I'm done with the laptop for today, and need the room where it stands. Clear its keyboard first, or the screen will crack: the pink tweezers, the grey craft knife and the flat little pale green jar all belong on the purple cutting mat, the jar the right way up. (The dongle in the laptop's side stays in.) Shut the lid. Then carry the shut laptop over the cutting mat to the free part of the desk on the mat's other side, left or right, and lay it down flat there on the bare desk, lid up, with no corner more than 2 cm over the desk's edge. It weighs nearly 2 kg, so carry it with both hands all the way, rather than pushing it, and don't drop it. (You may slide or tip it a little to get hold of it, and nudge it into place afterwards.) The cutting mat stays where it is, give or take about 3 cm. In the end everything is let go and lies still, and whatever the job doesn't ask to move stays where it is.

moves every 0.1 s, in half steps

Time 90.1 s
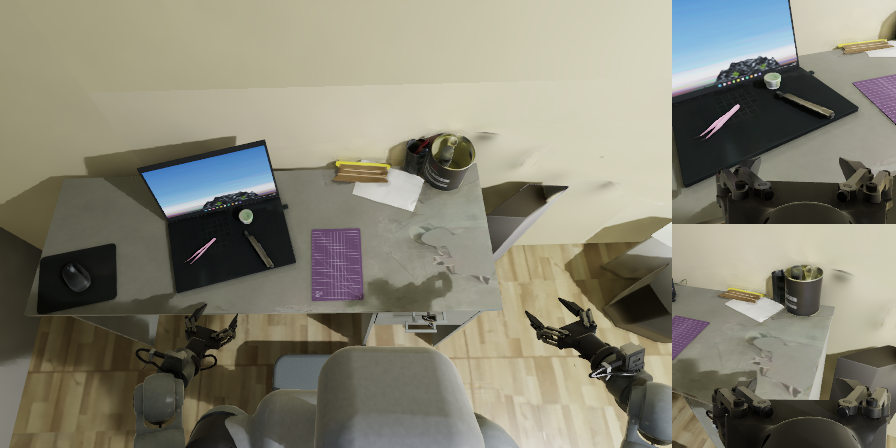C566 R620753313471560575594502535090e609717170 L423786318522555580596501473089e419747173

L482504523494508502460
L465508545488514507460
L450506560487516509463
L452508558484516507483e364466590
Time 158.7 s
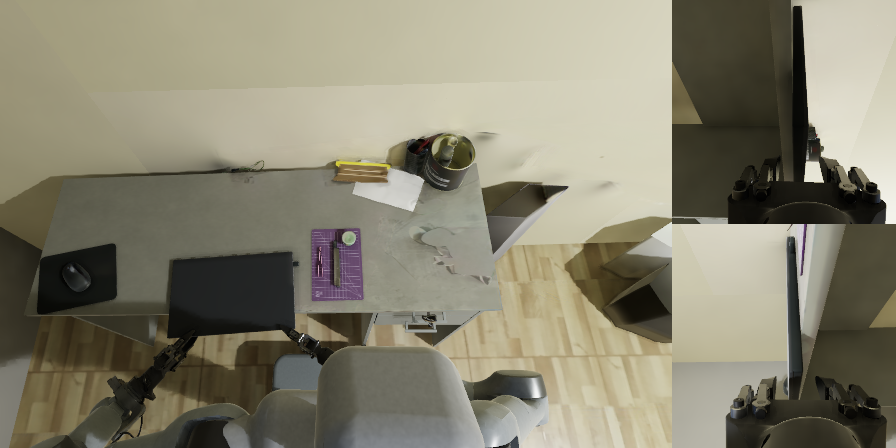C566 R459808309415500553500600499047e607769260 L400808306565500576500400500046e369725223

R487498515 L491502511
R491498513 L491502509
R493500511502502500500 L494504504500502500500
R491500509 L494502504e507516491
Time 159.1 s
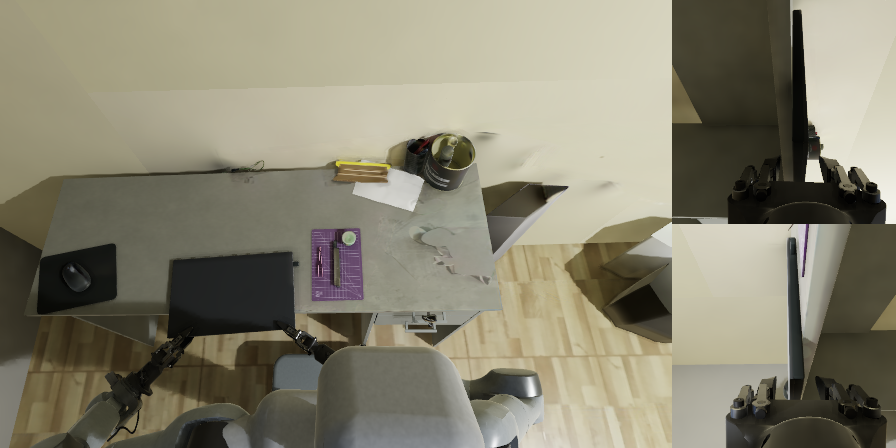C566 R457808311416500554500600500047e606770261 L399807308567500575500400500046e369726223

R491500509 L494502506e507516491
R493500509 L492504507500502500500
R493500509 L494504506
R493498509e493506492 L492500507
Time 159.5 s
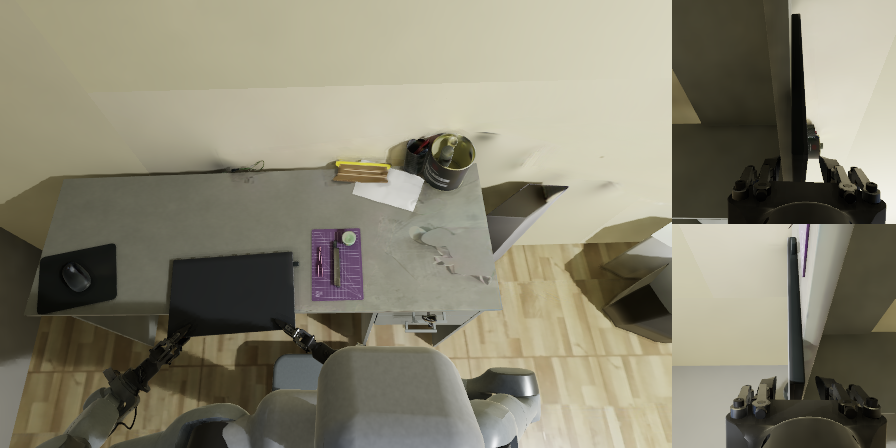C566 R456808313416500554500600500047e604771261 L397807310567500574501400499046e370728223

R493498509500502500500e493508492 L496502504
R494500506 L496504504498502498500
R492502505 L496504504
R492502507 L494504504500502500500
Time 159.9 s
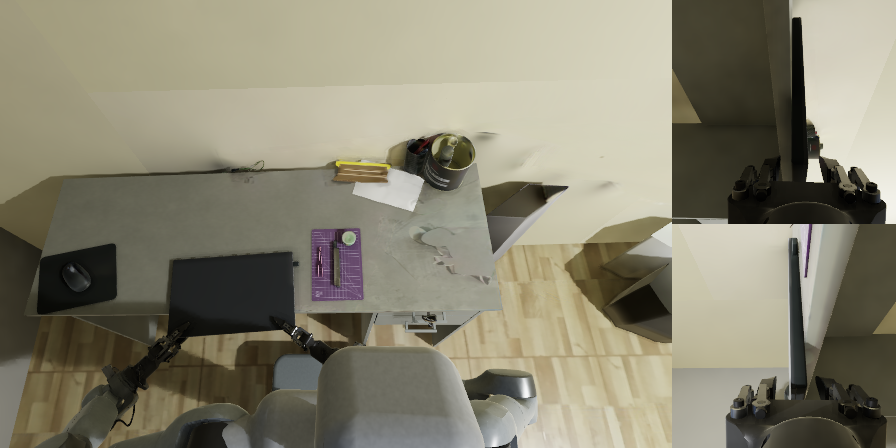C566 R455808314417499555499600500047e603772261 L396807311568500573500400500046e370729223

R492500507 L496504502
R493498509 L494502504500502500500
R493500509 L496502504
R494500506 L498502502
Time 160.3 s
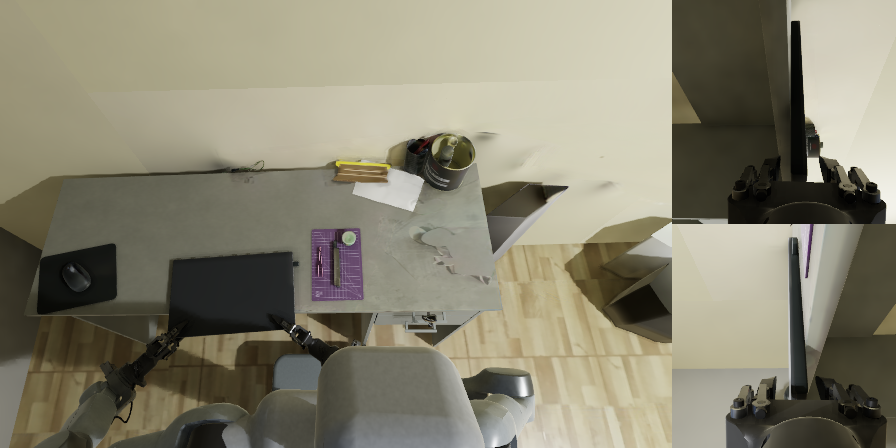C566 R454808316417499556499600500047e602773261 L395807312569500572501400499046e371730224

L502504498
L502504496
L502504496
L502504496
hold
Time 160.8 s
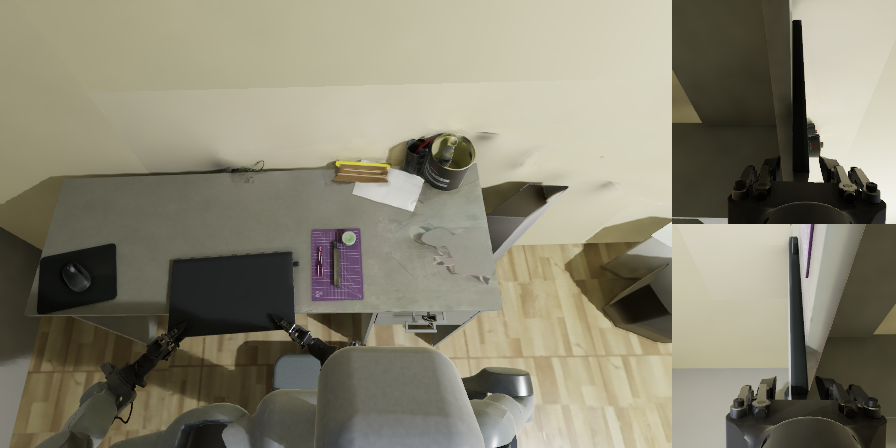C566 R453808316417499555500600500047e602773262 L396808312569500572501400500046e371731224

hold
hold
hold
R500500500500502500460 L500500500500502498460
R500500500500502500460 L500500500500502498460
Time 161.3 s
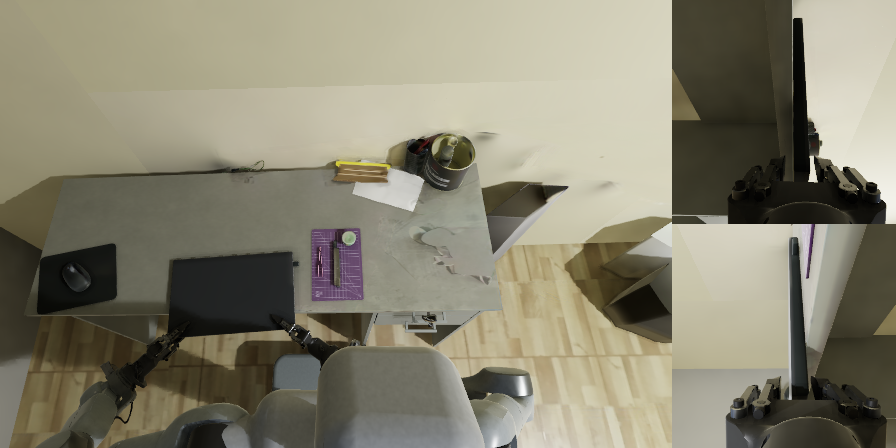C566 R453808316417499556500600500026e601773262 L396808312570500572500400500024e371731224

R500500498500500500465 L498500502500500500466
R502500498500500500484 L500500500500500500485
R502498498500500500487 L500500500500500500486
R500498498500500500487 L500500500500500500486
R500498498500500500487 L500500500500500500486
R502492498 L498492500
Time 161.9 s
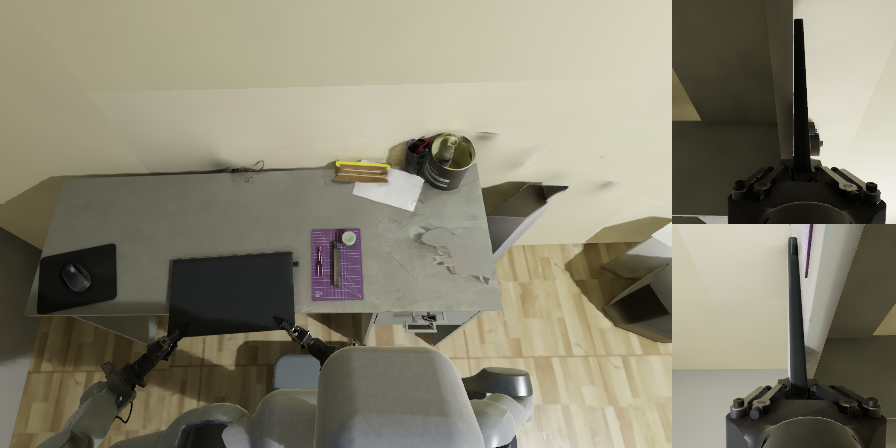C566 R453808316417500556500600500014e601773262 L396808312570500572500400500014e371731224

R502484500 L498484500
R502474500 L500474502
R500466502 L500466504
R500470506 L499470508
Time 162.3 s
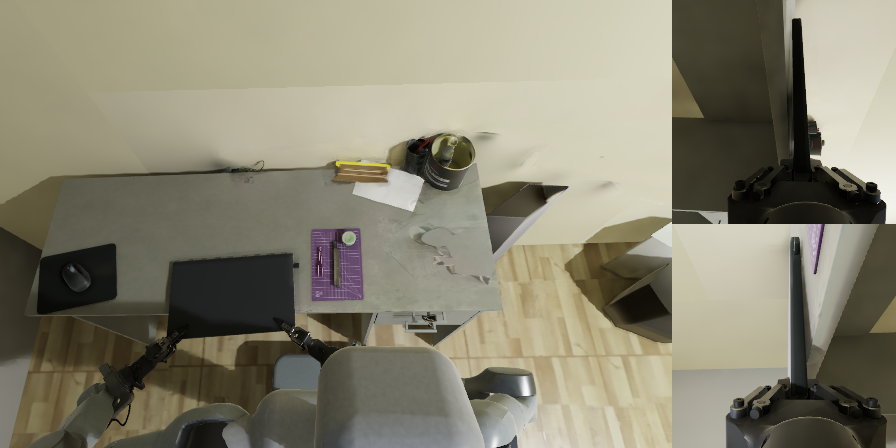C566 R454806315417502555501600498014e603772262 L396806310570502572500400503014e369726224

R503464508 L499464510
R503456510 L501456512
R505450510506502504490 L503450514506500500490
R507450510506502504490e512494493 L503450514506500500490
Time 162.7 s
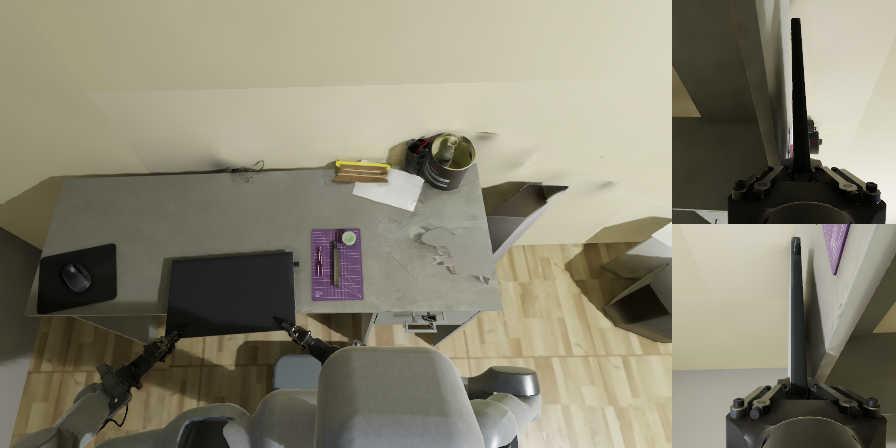C566 R454801314417502555501600498015e605770262 L397801310570503572501400503014e367719226

R507452510e511494491 L505452512506498498490
R507452510 L505454512506498498490e493464509
R505462510 L503462512506500498490e496478502
R503472510 L499472514506500498490
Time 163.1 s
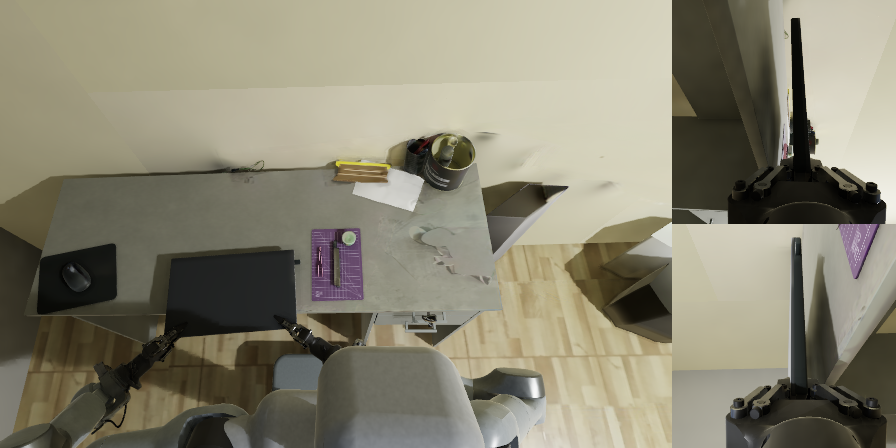C566 R456797314417502556501600498015e607770261 L398797310570503572501400503015e365714228

R501478510 L497478514506500498490
R499478510 L497480514506498498490
R499478510 L497480514506498498490
R499480510 L497480512506500498490
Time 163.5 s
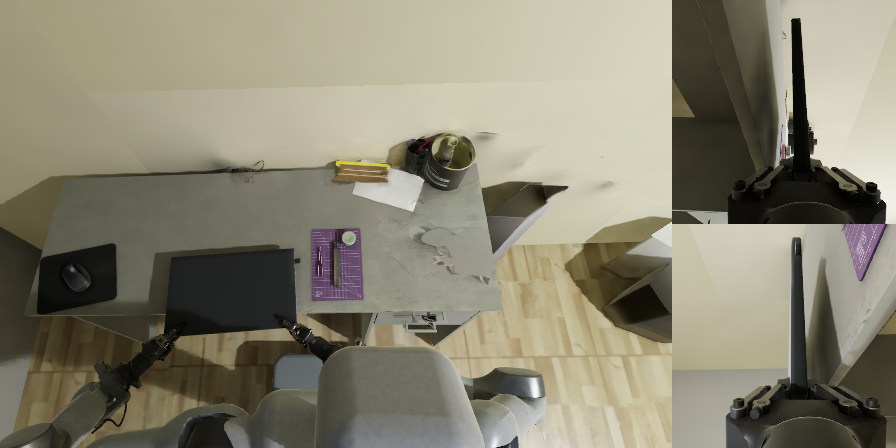C566 R456796315417501556501600499015e607769261 L398796311570502572501400502015e365713228

R498486506 L497486510
R500490504 L498490506
R500494500 L498494502
R500496500 L498496502
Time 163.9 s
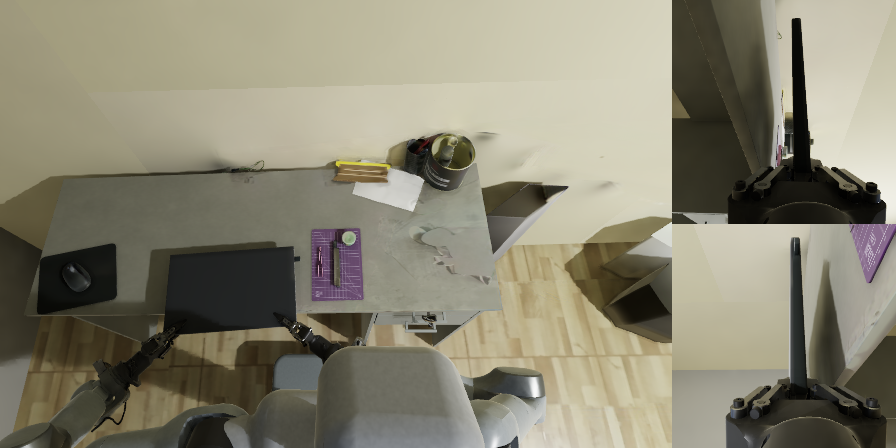C566 R456795316417500556500600500015e607769261 L398794311570500572500400500015e365713228

hold
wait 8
R512496501 L510496501
R524494500 L522494502
R520496501 L518496503
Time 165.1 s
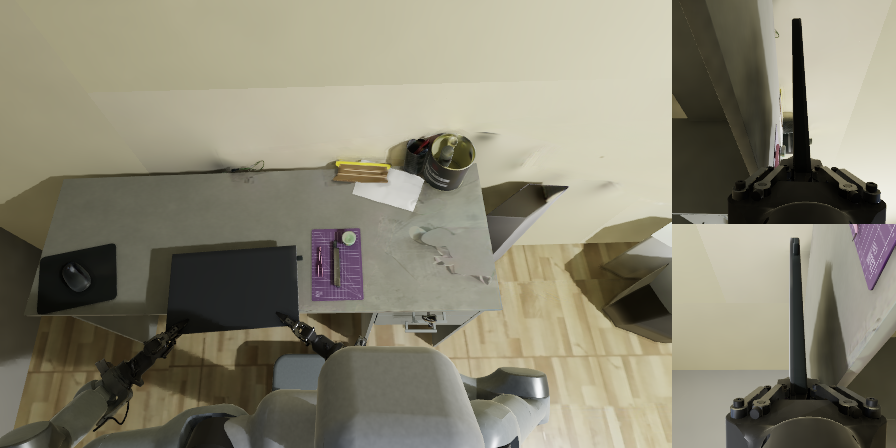C566 R457794316417499556500600501015e608768261 L400793312570500572500400500015e365712229

R522500498 L520498501
R526500498 L526498500
R532500500 L530498502
R532500500 L530498502e499494490
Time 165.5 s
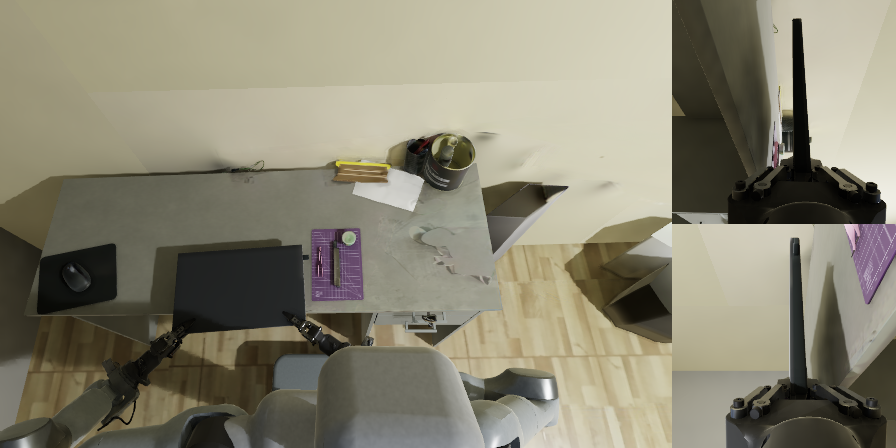C566 R463793316417499556500600501015e613765260 L405793312570500572500400500015e365710230

R526500498 L526500500e501498486
R528500496 L526500500
R530502496 L528502500
R532502498 L532502502
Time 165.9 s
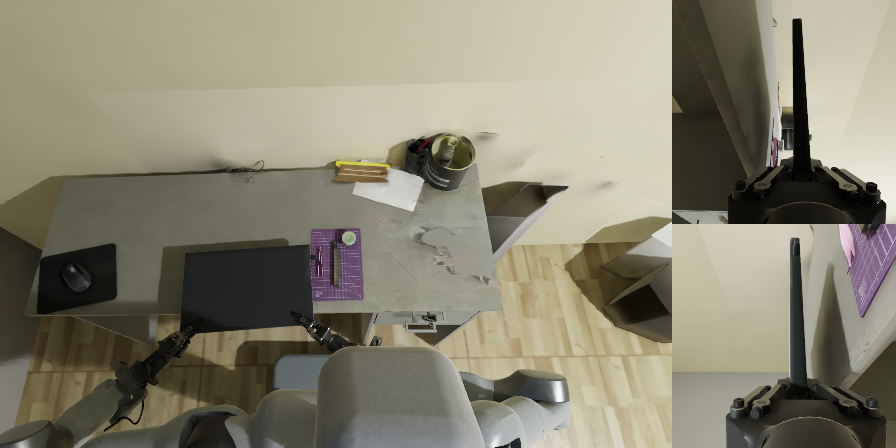C566 R468792316417499556500600501015e617762259 L410792312570500572500400500015e365710229

R532502498 L530500502e503504482
R532502498 L530500502e504506476
R532502498 L530502500
R526504496 L526502500
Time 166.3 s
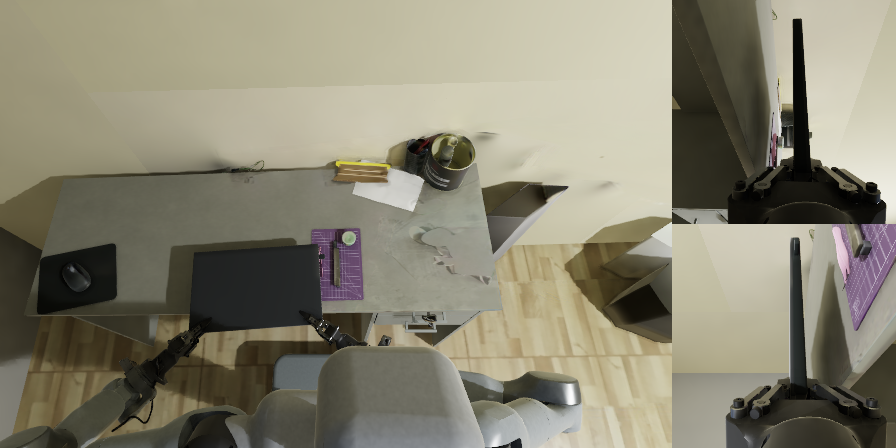C566 R474792316417499556500600501015e621758257 L416792312570500572500400500014e365710226

R528504496 L526502500
R530504496 L528502502
R532502498498502500490 L530502502e506512475
R532502498 L530500502e508514471
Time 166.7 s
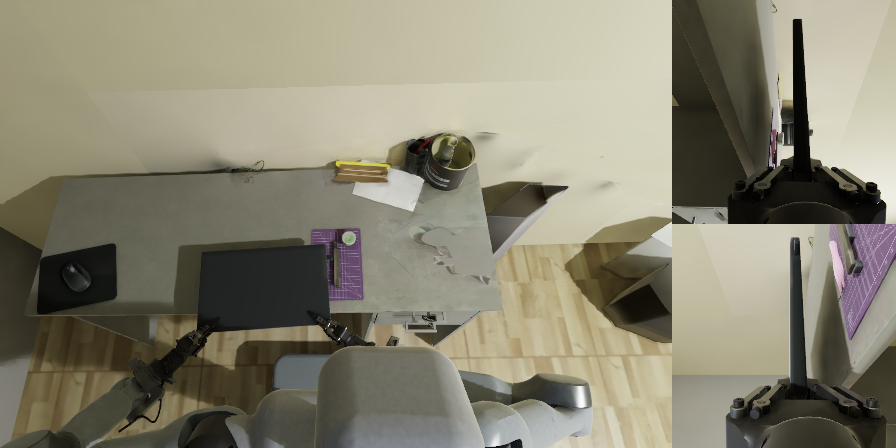C566 R479792316418499557500600501015e624754256 L421792313570500572500400500014e366711224

R532502498 L530500502
R534502498 L532500502500502500490
R528502498 L526500500
R528504498 L528502500
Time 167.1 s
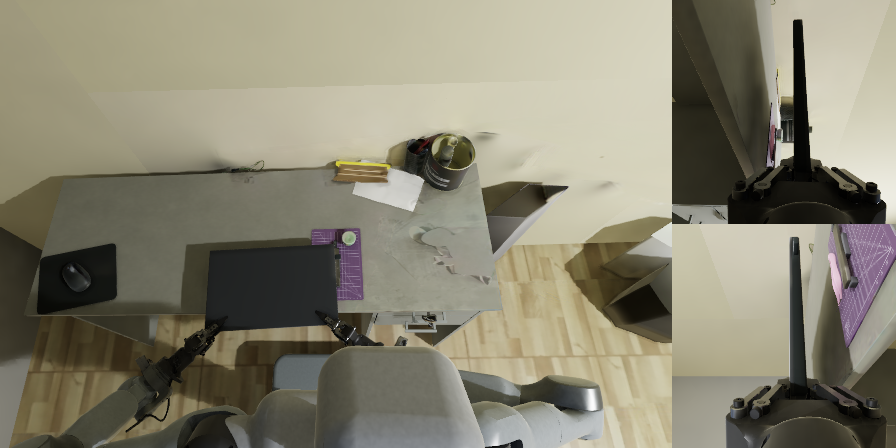C566 R485792316418499557500600501015e628751254 L427792313570500571500400500014e366713222

R532506498 L530504498
R534504498 L534502500
R534504498 L532502500e507516479
R534504500 L532502500e509516479
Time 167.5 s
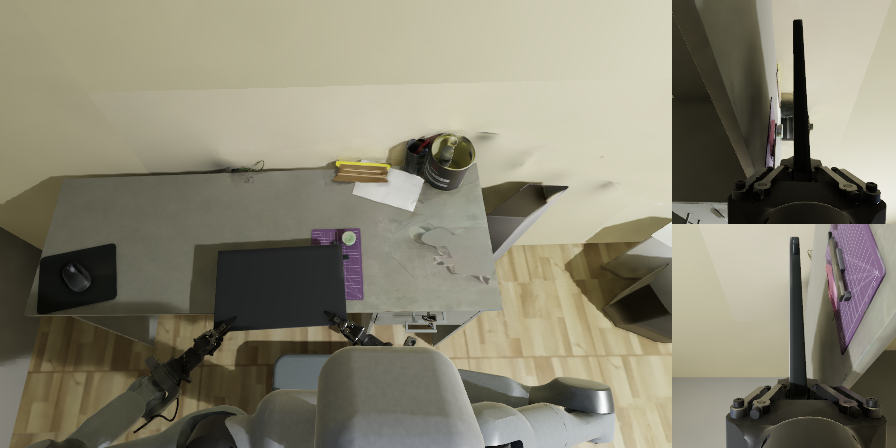C566 R490792316418499557500600501015e631746253 L432792313570500571500400500014e367715220

R534504500 L532502502
R530502500 L528500502
R530504498498502498490 L528502500
R532504498 L530502500500502502490
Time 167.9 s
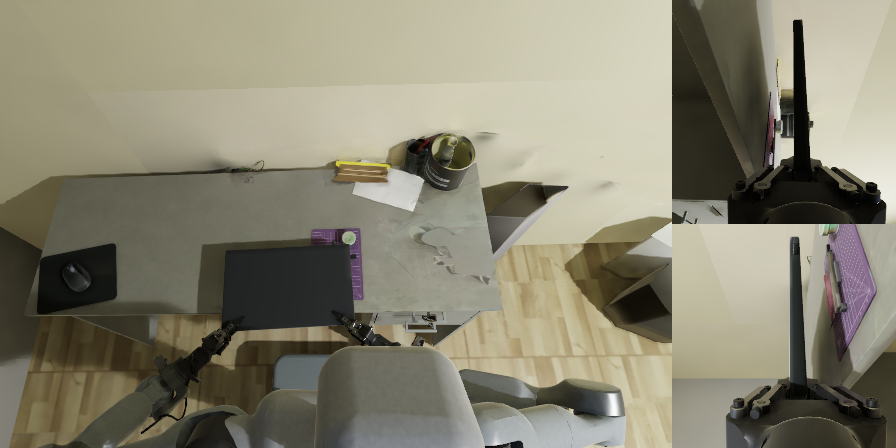C566 R496792316418500557500600501015e633742252 L438792314571500571500400500014e368717218

R534504498 L534502502
R534504500 L534502502
R534506500 L534502500
R534506500 L534502500
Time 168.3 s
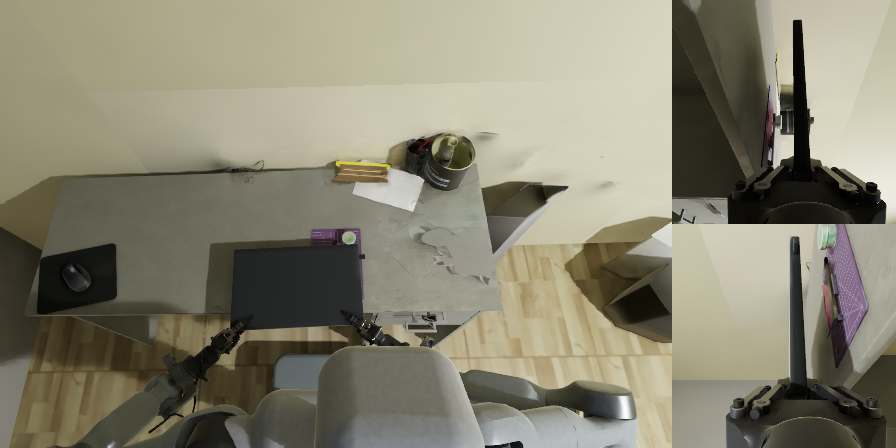C566 R502792316418500557500600501015e636738250 L444792314571500570500400500014e369719217

R530506500 L530502500e509520483
R530506498 L530504500e511520483
R532506500 L532502500
R534504500498502500490 L534502502
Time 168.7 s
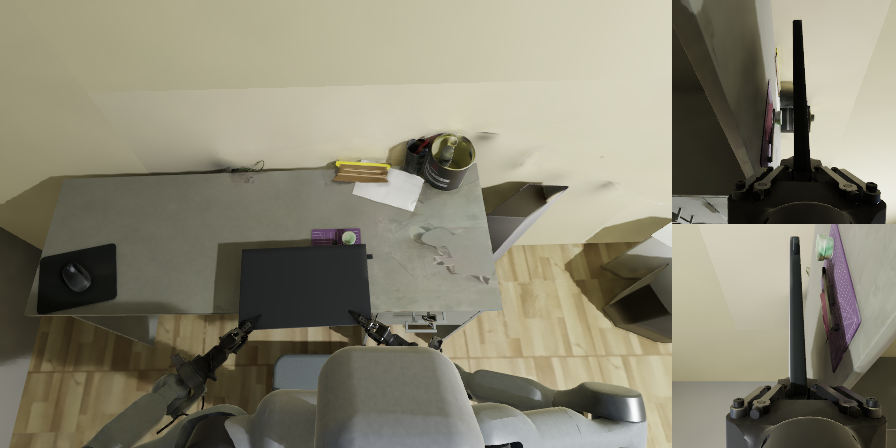C566 R507792317418500558500600501015e638734249 L449792314571500571500400500014e370722214

R536504497 L534502500500502500490
R536504499 L534502500
R536506499 L534502500
R532506500 L532502500
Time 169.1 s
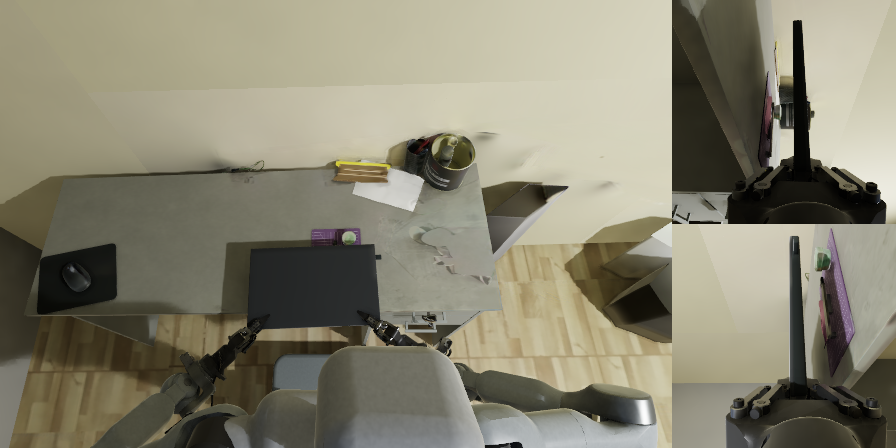C566 R513792316418500558500600500015e639730248 L455792315571500570499400500014e371725213

R532506500 L532502500
R534504502 L532502500
R536504501 L534500500
R536504501 L536500501
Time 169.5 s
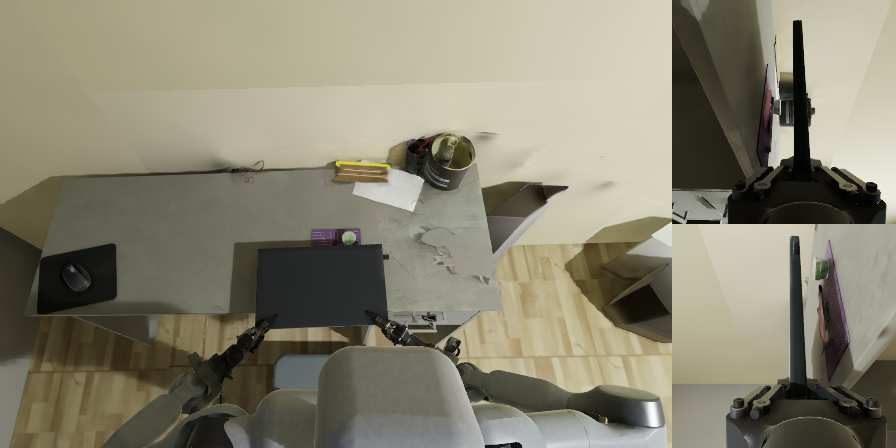C566 R518792317418500558500600500015e641726247 L460792315571500570499400500014e373728212

R536504499498502500490 L536500501
R536504499 L536502499500502502490
R532506500 L530502500e515522487
R532504500 L532502500e517524485
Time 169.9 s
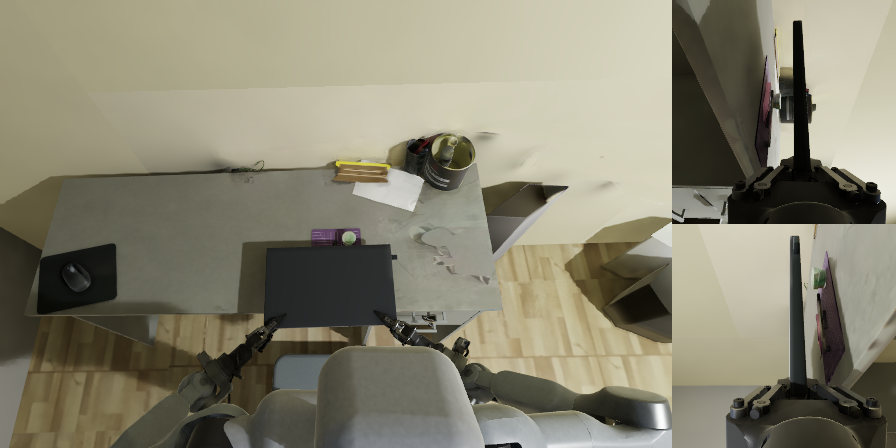C566 R524792317419500558500600500015e642723247 L466792315572500570500400501014e375732210

R534504502 L534500500
R536504501500502500490 L536500501
R536504501 L536500499
R538504499 L536500499
